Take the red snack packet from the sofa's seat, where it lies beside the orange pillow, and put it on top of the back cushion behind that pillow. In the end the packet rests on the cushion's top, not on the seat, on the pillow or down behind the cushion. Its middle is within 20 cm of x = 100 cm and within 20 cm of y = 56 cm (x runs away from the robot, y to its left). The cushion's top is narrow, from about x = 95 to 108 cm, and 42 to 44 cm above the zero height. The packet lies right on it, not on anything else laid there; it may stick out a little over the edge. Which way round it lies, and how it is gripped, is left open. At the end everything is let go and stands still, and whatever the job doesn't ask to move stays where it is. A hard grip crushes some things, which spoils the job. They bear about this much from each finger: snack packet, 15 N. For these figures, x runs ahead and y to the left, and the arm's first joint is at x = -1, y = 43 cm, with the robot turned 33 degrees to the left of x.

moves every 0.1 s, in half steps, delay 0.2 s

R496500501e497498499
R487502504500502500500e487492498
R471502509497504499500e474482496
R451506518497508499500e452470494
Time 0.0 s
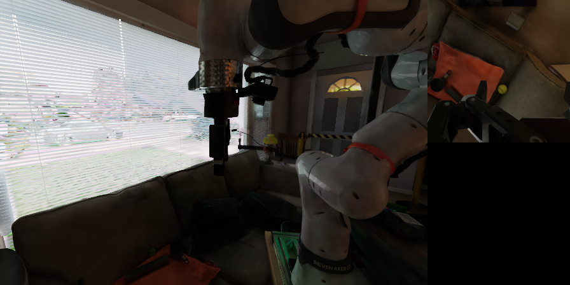C509 R503533344502600505484505401088e621474348

R429508529495512497500e429456493
R408510541495516497500e405446492
R389514554492520496500e381438495
R374524567492524494500e360436500
R362536581492526494500e339436509
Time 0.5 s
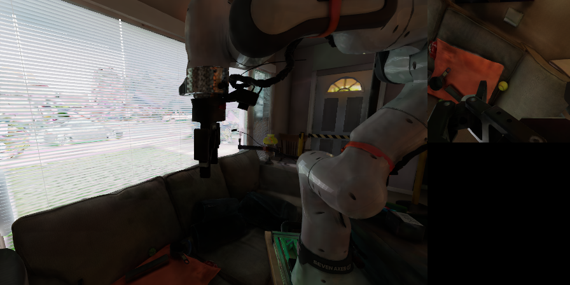C509 R495536347501600503480503402088e613470347

R352552597493528492500e319442519
R347568613493532492500e307452532
R345586633493534492500e294466546
R348606650493536492500e289484562
R356628669495538491500e286502578
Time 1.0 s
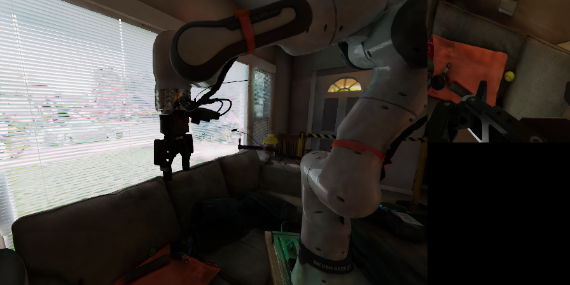C509 R469547365503600496463497407088e585461351

R367648684495540491500e288524592
R383670696497542490500e293546603
R417624643500530492500e348542577
R433638647500530492500e360558588
R444654656500530494500e369574598
